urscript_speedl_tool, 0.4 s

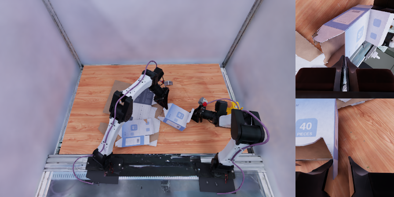R 254 926 457, -86 28 42, 47 14 87, 26. L 98 852 473, 64 69 -34, 61 -72 -32, 2. Camera 953, -2 85 53, 100 2 0

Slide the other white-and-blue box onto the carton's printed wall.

speedl(in_tool([-0.014, -0.001, -0.055, 0.01, -0.01, 0.00]), a=5) # right
rq_move(178) # right
speedl(in_tool([-0.004, 0.004, 0.000, -0.01, -0.02, 0.01]), a=5) # left
rq_move(255) # left
